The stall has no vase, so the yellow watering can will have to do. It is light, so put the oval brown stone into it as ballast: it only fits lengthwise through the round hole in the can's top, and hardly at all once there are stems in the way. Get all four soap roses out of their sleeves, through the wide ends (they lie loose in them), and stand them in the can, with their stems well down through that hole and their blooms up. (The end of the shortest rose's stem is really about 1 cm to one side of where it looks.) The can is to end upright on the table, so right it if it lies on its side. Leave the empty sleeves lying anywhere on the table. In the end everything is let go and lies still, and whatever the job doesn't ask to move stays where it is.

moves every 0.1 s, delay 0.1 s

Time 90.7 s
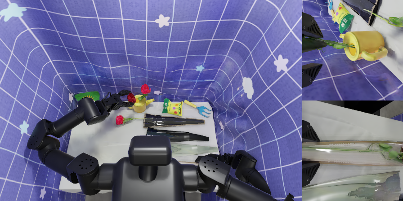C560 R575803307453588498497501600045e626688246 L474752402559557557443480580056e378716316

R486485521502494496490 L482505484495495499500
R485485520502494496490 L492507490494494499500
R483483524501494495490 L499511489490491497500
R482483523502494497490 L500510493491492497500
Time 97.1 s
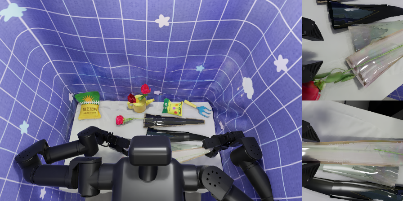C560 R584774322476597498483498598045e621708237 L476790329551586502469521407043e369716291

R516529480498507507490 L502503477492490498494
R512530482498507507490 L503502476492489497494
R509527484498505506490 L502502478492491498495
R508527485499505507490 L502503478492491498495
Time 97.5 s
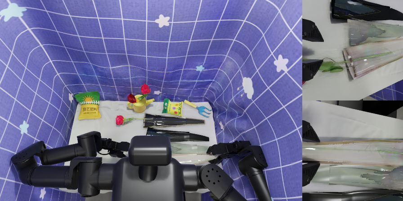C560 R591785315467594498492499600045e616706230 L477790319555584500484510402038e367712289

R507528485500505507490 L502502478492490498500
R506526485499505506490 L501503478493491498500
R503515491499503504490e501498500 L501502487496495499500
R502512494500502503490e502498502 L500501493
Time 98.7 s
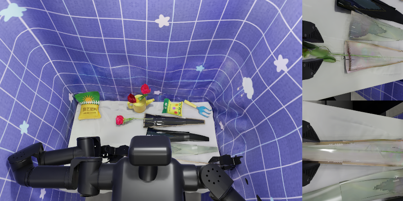C560 R596803305453588500502501600045e615707228 L478791311557582499498500400035e367707287

R500504500
R499502501
R499501502
R499500502
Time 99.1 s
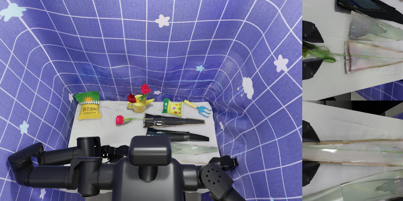C560 R596804304452588500502501600045e615708228 L478791311557582499498500400035e367709287

R499500502
R499500502
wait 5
L509510497500502500500
L518518494500504500500
L514513492
L511512494
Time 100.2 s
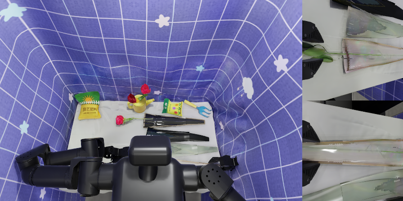C560 R596804305452588501502500600045e615708229 L483795310557582498495501400035e369718289

L510515497
L511514495499501500500
L508512496
L504507497
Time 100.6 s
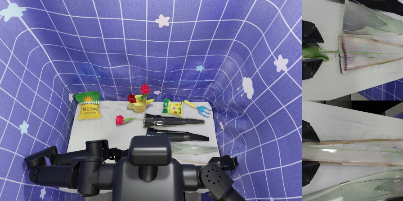C560 R596804305452588501502500600045e615708229 L487800309557582497494501400035e372727290

L503506499
L503507500
L503507499
L503507499
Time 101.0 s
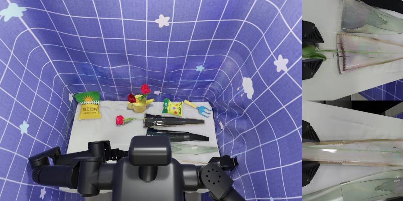C560 R596804305452588501502500600045e615708229 L489802309557582497494501400035e374731290

L503508499
L503508499
L501505499
L500502499499501500466
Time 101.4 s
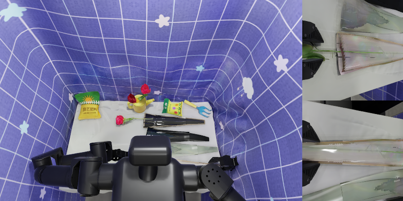C560 R596804305452588501502500600045e615708229 L491805308557582497494501400035e375733290

L499502500499501500466
L499501501500500500476
L499501501500500500495
hold
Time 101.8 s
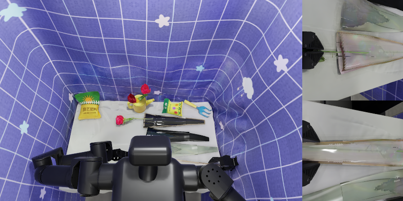C560 R596804305452588501502500600045e615708229 L491805308558582496493500400004e375733290

hold
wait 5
L486494501501500503497
L472489502501500505497
L479490504501500504497
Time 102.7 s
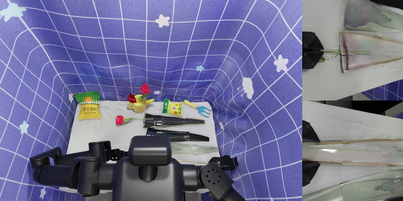C560 R596804305452588501502500600045e615708229 L488805308556583496493499400004e374731290

L480489504501500503497
L473486503501500504497
L468485505502500506497
L481489504501500503497
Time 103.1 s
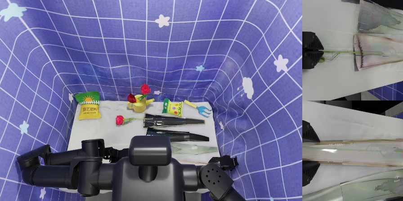C560 R596804305452588501502500600045e615708229 L477800309550586496494499400004e369718288

L481489503501500503497
L472487503501500505497
L468485505502501506497
L480490503501501503497
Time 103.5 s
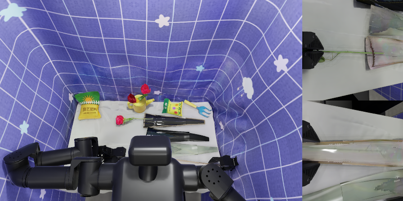C560 R596804305452588501502500600045e615708229 L464795310543590497494500400004e366700285

L481490503501500503497
L473488502500500505497
L467486504501500506497
L480491503501500504497e508464492
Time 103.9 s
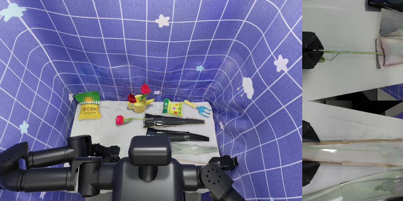C560 R596804305452588501502500600045e615708229 L455791310538592497493499400004e367686280

L480490505501501504497e510467494
L474485507502503504497
L468484511503503506497
L481490506502501504497
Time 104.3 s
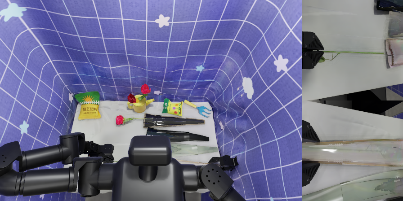C560 R596804305452588501502500600045e615708229 L443785312531595498491501400004e372669275

L494487515504507502497
L500481524506513502497
L500484523506510501497
R500500500500501500518 L502484523507511501497e502495504
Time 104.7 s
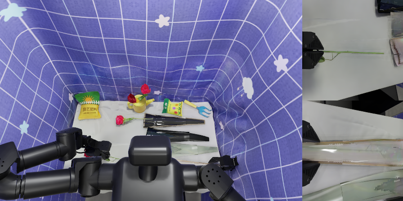C560 R596804305452588501502500600045e615708229 L439779318527596500479505402004e374664273

R500500500500501500518 L502480527508514502497e502497506
R500500500500500500515 L501485520505510501497
R501500500500500500507 L502485521505510501497
L503481526507514501497
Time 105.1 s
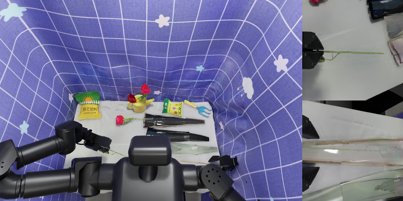C560 R596804305452588501502500600060e615708228 L439773327525597503464513408004e374664274

L503485521506510500497
R500491500 L502484522506510501497
R500482500 L503479528508515502497
R501473499 L505476533509517502497
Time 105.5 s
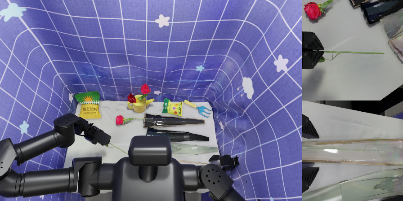C560 R596802305452588501502500600062e614707228 L439765337524597508447519417004e373667277

R501468499 L505476532509517501497
R502466499 L506477532509517501497
R502466499 L505478531509516501497
R502481499 L508478529510516500497e497518519
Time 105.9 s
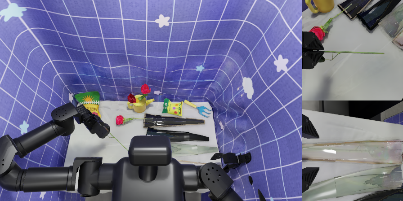C560 R595788305451587501502500600062e612703225 L440756349523596514427526437004e370674283

R502495500 L508478528510516501497
L508480527509516501497
L509481526509516501497
L509482525510516501497
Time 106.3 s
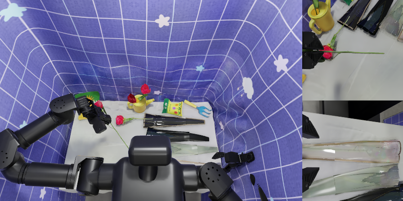C560 R596785305452588501502500600062e611702224 L443747361526594521414532460004e370676291

L509482523510516501497
L510483522510516500497
L511484522510516500498
L512485520510515501498
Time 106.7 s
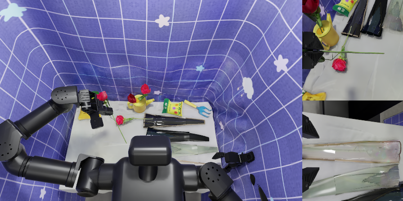C560 R596785305452588501502500600062e611702224 L446740371530591529407535488003e375669297

L513484520511515501498
L513484519511516500498
L513485519510515500498
L513485519510515500498
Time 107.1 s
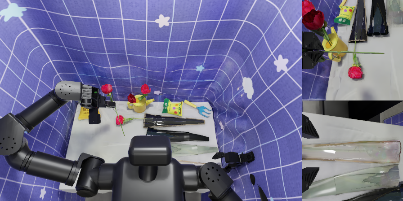C560 R596785305452588501502500600062e611702224 L451734379536586536407533515003e378665302

L514484518510516500498
L514484518510516500498
L513484518510515500498
L513485518510515500498
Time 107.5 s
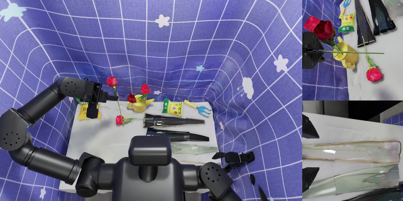C560 R596785305452588501502500600062e611702224 L455728388544581540413527541003e382662306

L514485518510516500498
L515485518510516500498
L514484518510515499498
L514484517510515499498
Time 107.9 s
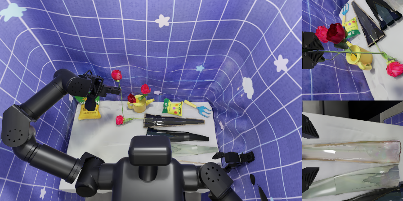C560 R596785305452588501502500600062e611702224 L460721396552575541425518564003e384662310

L514485517510515500498
L510491509506509500498
L509493507504508500498
L510492509506510500498
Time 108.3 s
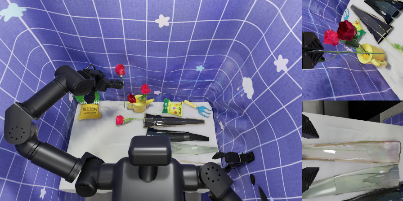C560 R596785305452588501502500600062e611702224 L464716402559571539438509578003e386662313

L510492509506509500498
L506497504503506500498
L507498502502505500498
L509499502502506500498
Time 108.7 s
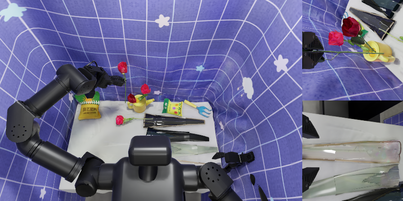C560 R596785305452588501502500600062e611702224 L467714405563568538446502584003e387662314

L509499501502506500498
L508499501502505500498
L508498501502505500498
L508499501502505500498
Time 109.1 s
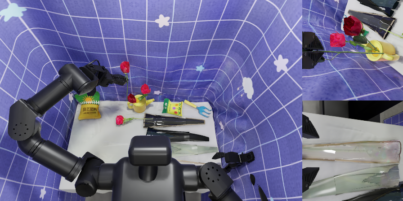C560 R596785305452588501502500600062e611702224 L470713406565568535453499588003e388662316

L506500501502504500498
L504500499
L503500498
L502500498
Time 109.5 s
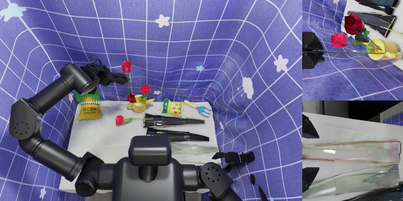C560 R596785305452588501502500600062e611702224 L471713407566567534457497590003e388662316

L502500498
L502500498
L502500499
hold
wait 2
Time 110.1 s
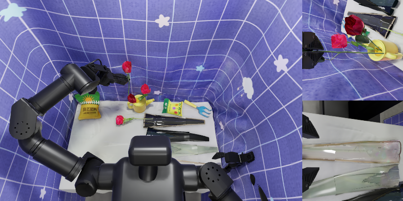C560 R596785305452588501502500600062e611702224 L472713407566567534457497590003e389661317

hold
L509502499501505500498
L517504497503510501498
L524506497504513503498
L530507496505516503498
L523515498504513502498
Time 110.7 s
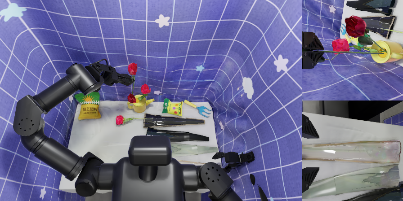C560 R596785305452588501502500600062e611702224 L480714406570567526473491596003e391661320

L513524501502508501498
L504531502500503501498
L498534502
L496533503
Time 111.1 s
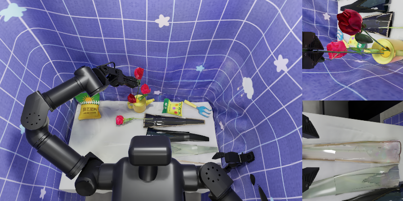C560 R596785305452588501502500600062e611702224 L485723406571567521483488598003e393664324

L495533503
L496530502
L496526502
L497522501
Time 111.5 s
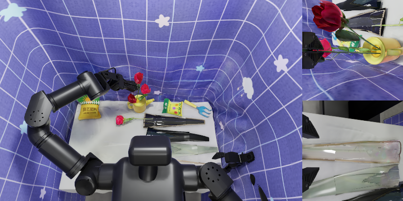C560 R596785305452588501502500600062e611702224 L484735408571567521483488598003e392668326

L497514500
L497512500
L497511501
L497512501
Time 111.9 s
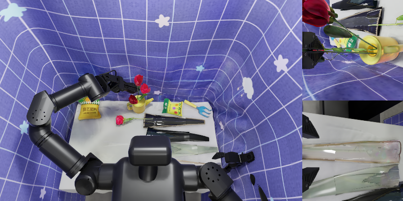C560 R596785305452588501502500600062e611702224 L484740408571567520483488598003e392670327

L497510501
L497510501
L498509501
L498509501
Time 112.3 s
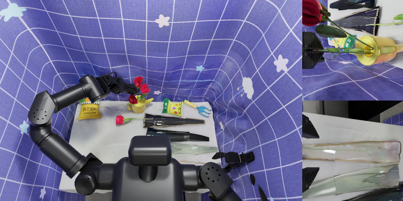C560 R596785305452588501502500600062e611702224 L484744408571567520483488598003e392671328

L498507501
L498504501
L498501501
L498501501
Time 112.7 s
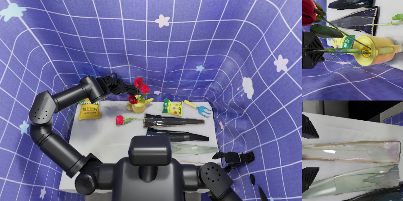C560 R596785305452588501502500600062e611702224 L483746408571568520483489598003e392672328

L498501501
hold
hold
hold
hold
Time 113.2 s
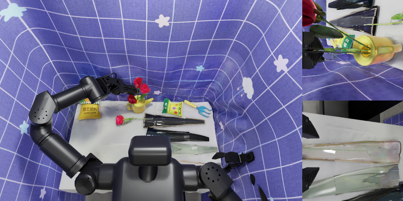C560 R596785305452588501502500600062e611702224 L483746408571568520483489598003e392672328

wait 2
L500500501500500500514
L500500501500500500513
L501500500500500500510
hold
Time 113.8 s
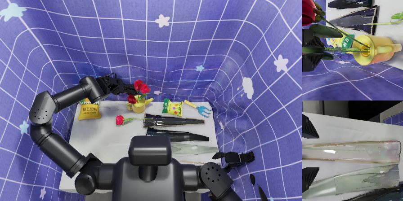C560 R596785305452588501502500600062e611702224 L483746409571568521483488598013e392672328

hold
hold
hold
L486497500497497499500
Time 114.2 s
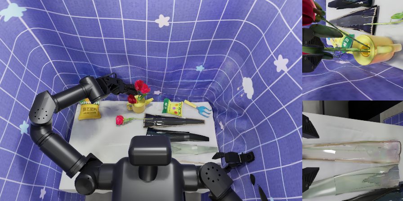C560 R596785305452588501502500600062e611702224 L483746409571568521483488598014e392672328

L471494501495494499500
L473494503496495500500
L476497500493491499500
L472501497489486498500
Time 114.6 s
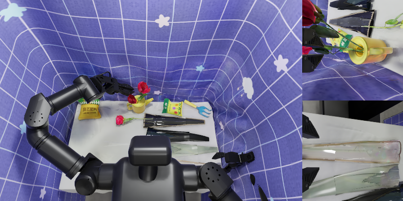C560 R596785305452588501502500600062e611702224 L474744408570568521475496597014e389672325

L476505496488485498500
L485507495488486498500
L488508494488486498506
L487509494488485498506
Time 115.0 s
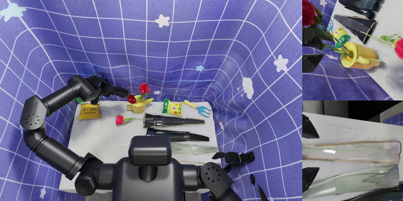C560 R596785305452588501502500600062e611702224 L466747405568570523456514588015e387671322

L486509494488485498506
L486509494488485498500
L487509495488485498500
L488509494488485498500
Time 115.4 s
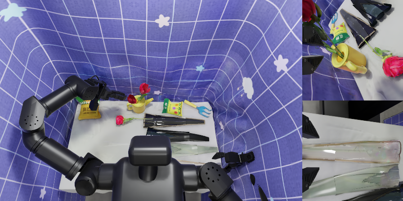C560 R596785305452588501502500600062e611702224 L462751402566571525438532572021e386672321

L488509494488485498505
L488509494488486498505
L489509495488486498505
L490510495488485498500
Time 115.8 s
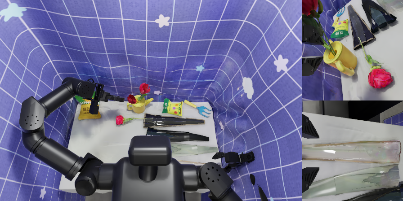C560 R596785305452588501502500600062e611702224 L458754399563573525427546550025e385673321

L491511495487485498500
L491511494487485498500
L492511494488485499500
L493510494487486498500
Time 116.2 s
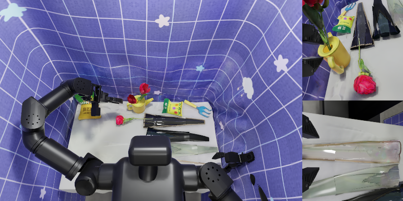C560 R596785305452588501502500600062e611702224 L455758397560576525420556523027e385673321

L494510495487486498505
L494511495488485499505
L495511495488485498505
L497510493487486498500
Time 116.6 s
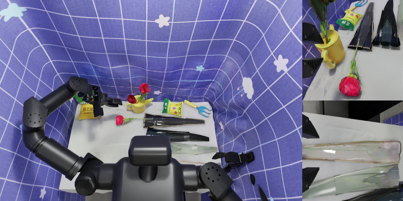C560 R596785305452588501502500600062e611702224 L454761395558578524420560498030e385674321

L497510494487486498500
L497511495488486498500e496506498
L497511494488486498500
L499511492487486498500
